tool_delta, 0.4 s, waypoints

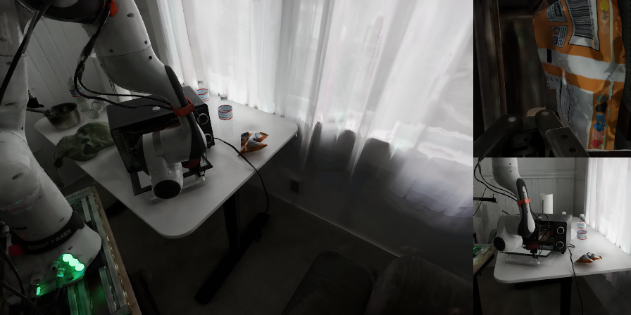R -294 544 771, -25 22 94, 5 98 -21, 47. Camera 647, -4 63 77, 100 6 0

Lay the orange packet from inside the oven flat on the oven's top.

R500477497510500500495
